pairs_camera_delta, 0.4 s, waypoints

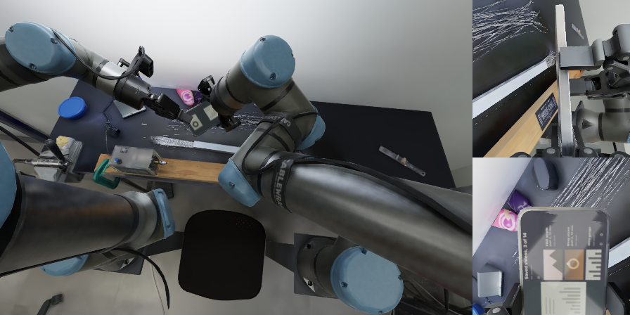R -72 -133 578, -39 4 92, 54 82 19, 77. L -138 -108 548, 85 41 34, 39 -2 -92, 12. Camera 671, 1 -38 -93

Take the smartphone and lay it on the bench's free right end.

R: position x=+1 y=-1 z=+0 grip=-40 | L: position x=-3 y=-2 z=-1 rotation rx=+0.0 ry=+0.0 rz=+0.0 grip=+38
